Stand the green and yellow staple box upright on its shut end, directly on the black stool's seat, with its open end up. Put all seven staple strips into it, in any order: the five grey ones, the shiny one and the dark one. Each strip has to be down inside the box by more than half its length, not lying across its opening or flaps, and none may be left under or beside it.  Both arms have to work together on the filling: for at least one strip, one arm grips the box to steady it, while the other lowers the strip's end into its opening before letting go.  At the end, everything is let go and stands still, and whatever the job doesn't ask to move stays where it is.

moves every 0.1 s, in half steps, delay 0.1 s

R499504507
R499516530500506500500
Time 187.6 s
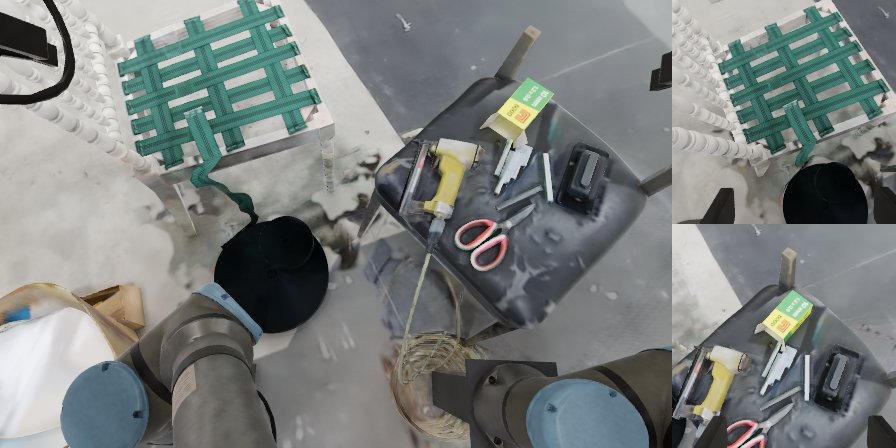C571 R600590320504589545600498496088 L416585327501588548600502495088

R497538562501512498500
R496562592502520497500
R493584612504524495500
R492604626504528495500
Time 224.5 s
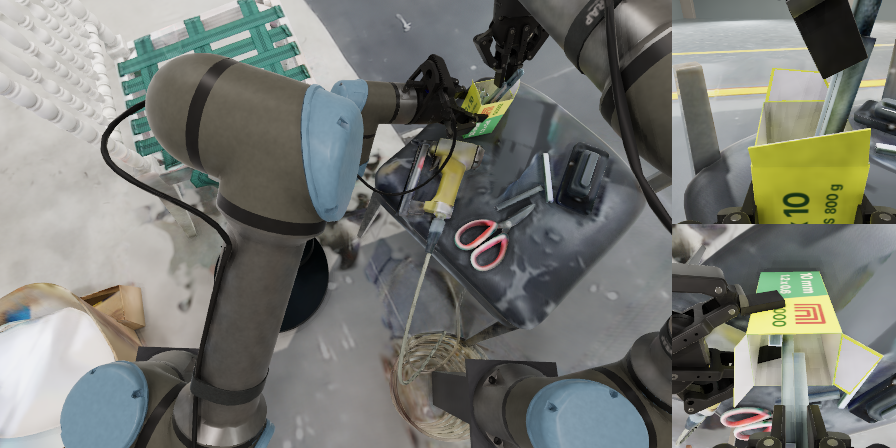C571 R580652369511587452598499522017 L578673372592534520521500402054

R497528513478500495490
R497528510478500495490
R496526512478500495490
R497526510478500495490
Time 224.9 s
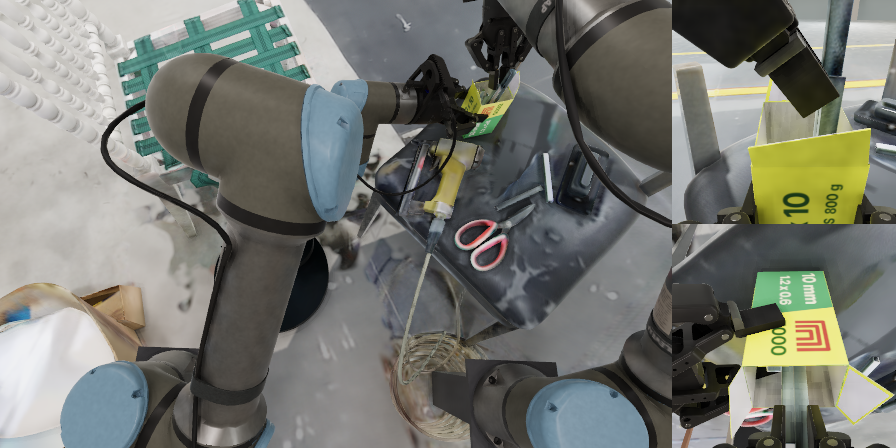C571 R580657371514579440598499522017 L578673372592534520521500402054

R497524510480500497490
R498516506488500498514
R500506503496500499509
R500500500500500500509
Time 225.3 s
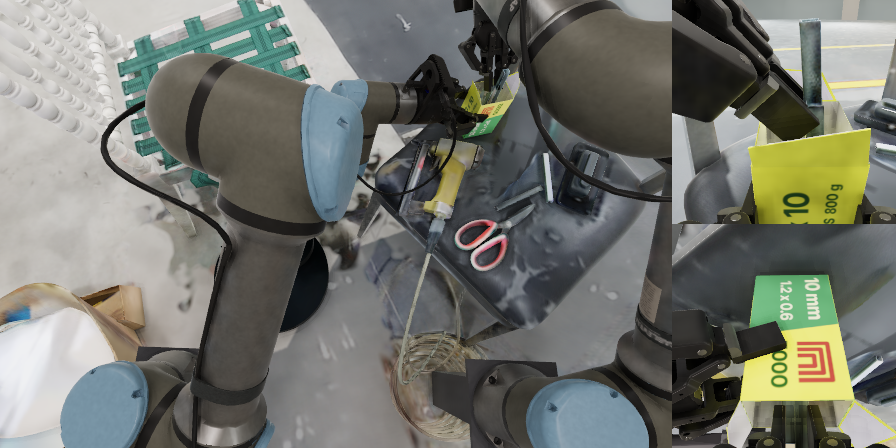C571 R579660373515573434598499522023 L578673372592534520521500402054

hold
R499488502
R499478504
R501470506504502501500
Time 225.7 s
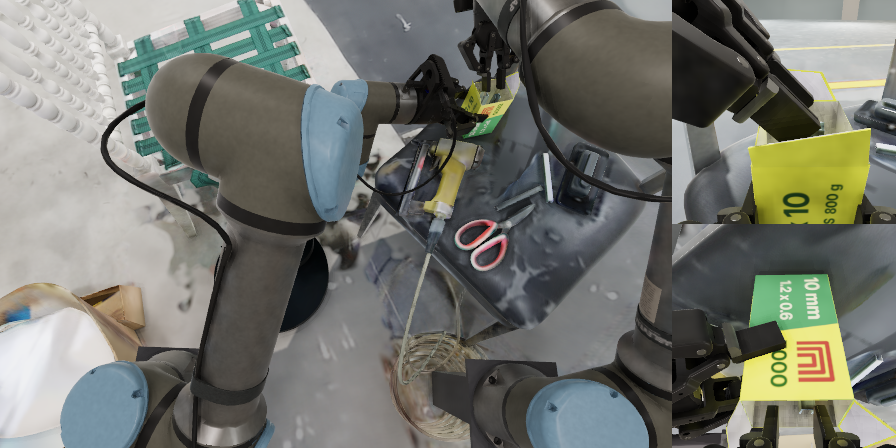C571 R579659373515573434598499522026 L578673372592534520521500402054

R502470507512504502500
R506474502523508503500
R507472501530512504500
R510472500533514506500
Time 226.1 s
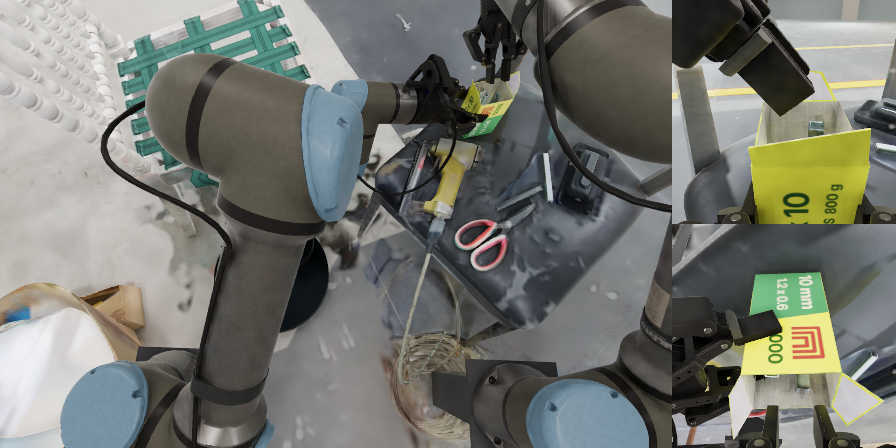C571 R580654374511581442598499517026 L578673372592534520521500402054

R509472502533514506500
R507482501522508505500
R503490500510504500500
hold
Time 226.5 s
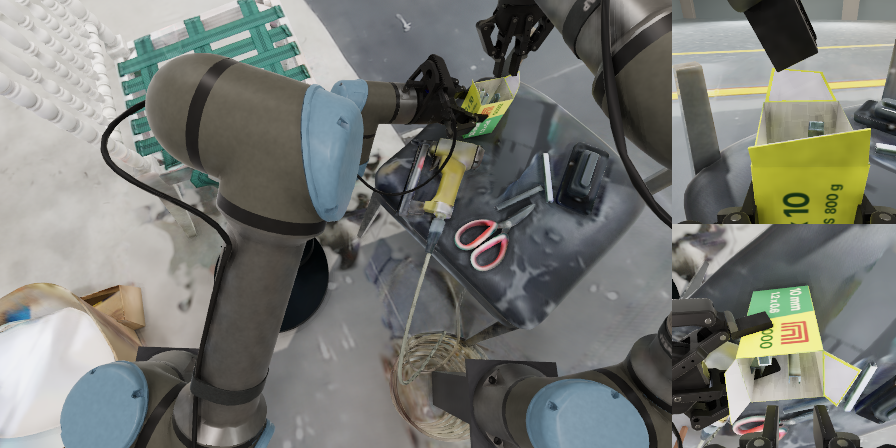C571 R581651374506589455599499511026 L578673372592534520521500402054

hold
hold
hold
R540496488499506502500
R633488458494522501500
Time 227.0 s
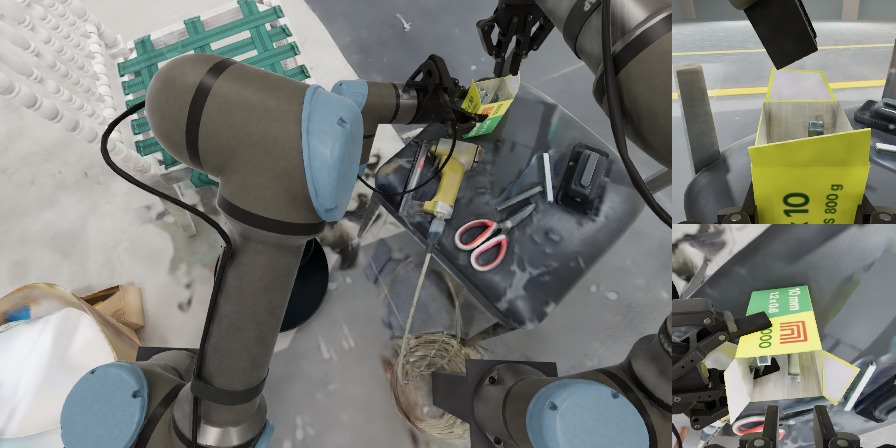C571 R582650374506589454599499511026 L578673372592534520521500402054

R711478420490534503500
R695478418492534501500
R604488450496518502500
R528496484
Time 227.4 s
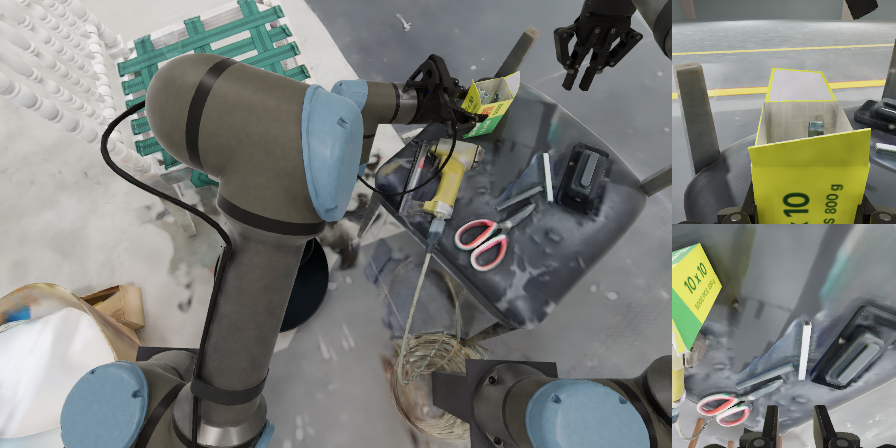C571 R614647361496587450600500492026 L578673372592534520521500402054

hold
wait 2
R501520498
R505572491
R508632481
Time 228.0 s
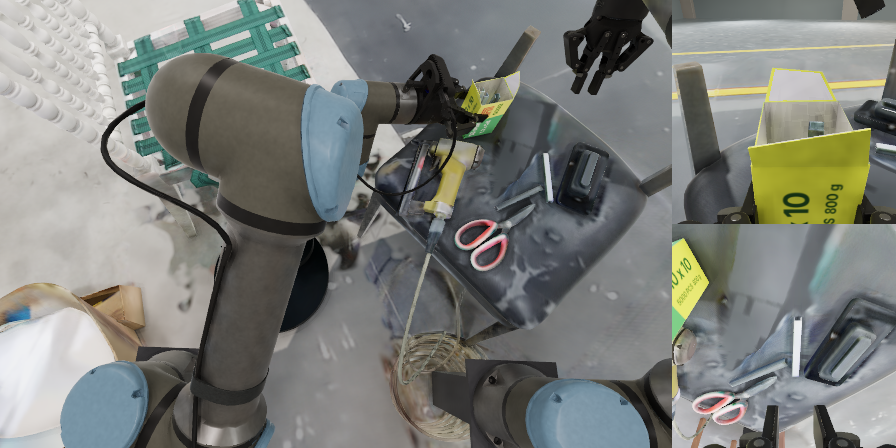C571 R614651361496587450600500492026 L578673372592534520521500402054

R511672463497502500500
R510664455
R508618461
R503556480
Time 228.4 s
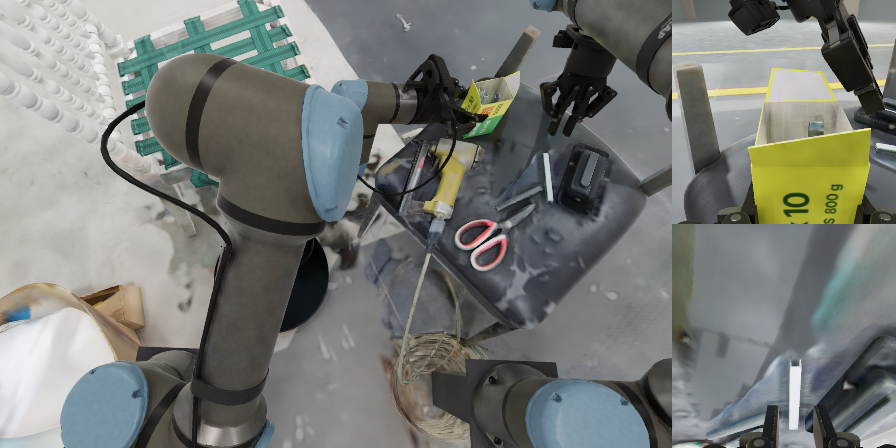C571 R615679354496586449600500491026 L578673372592534520521500402054

R501516496
hold
hold
hold
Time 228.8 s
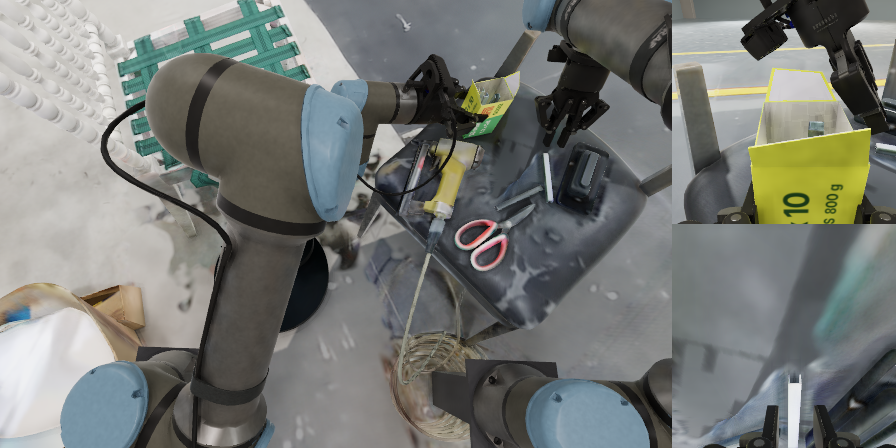C571 R615681353495586449600500491026 L578673372592534520521500402054

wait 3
R501510496484500500500
R500518490470500502500
R500524487465500503500
R500524487472500503500
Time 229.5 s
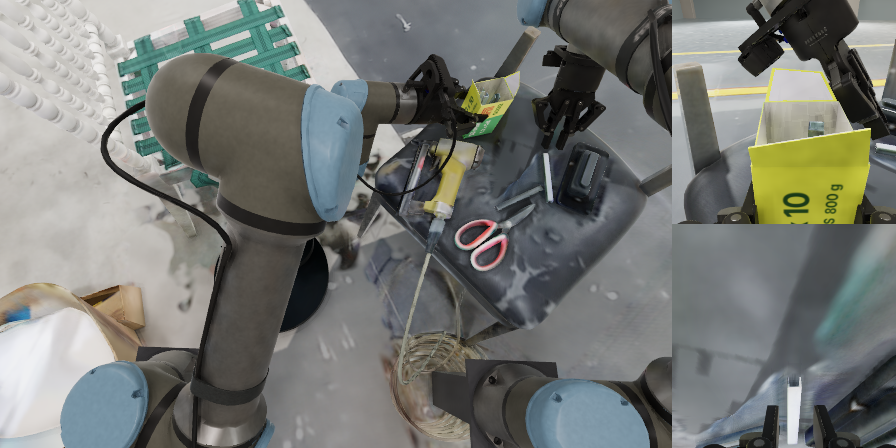C571 R615683352495578438600500491026 L578673372592534520521500402054

R499524489483500502500
R499522492492500501500
R499518492
R499518492
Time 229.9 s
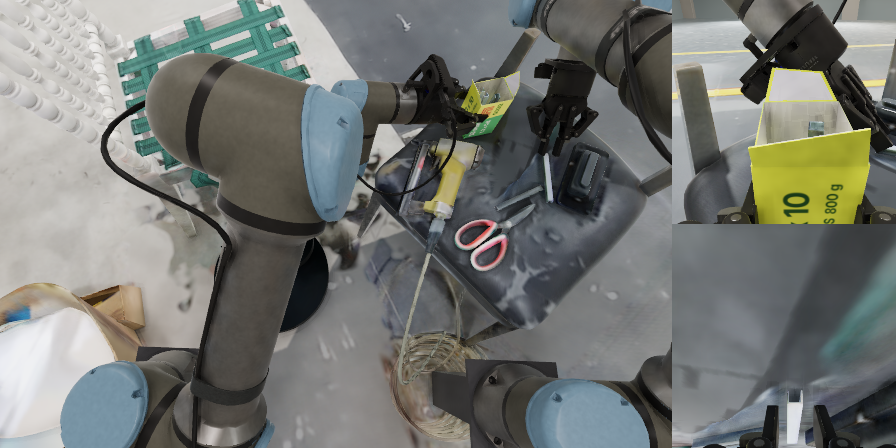C571 R615687351494573432600500492026 L578673372592534520521500402054

R499512494500500500475
R500506497500500500475
R500500500500500500475
R498500499500500500491
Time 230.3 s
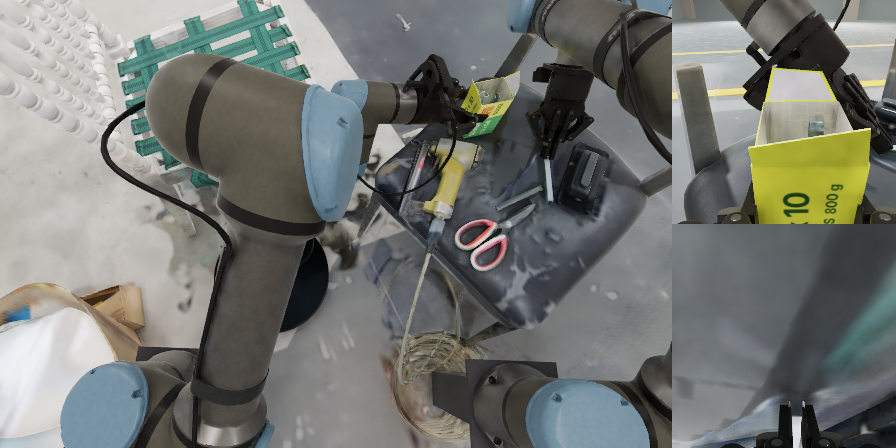C571 R615688350494573432600500492008 L578673372592534520521500402054

R500490500500500500492
R500480500500500500492
R502470507506500499492
R506468512510500500492
R508472516516500500492
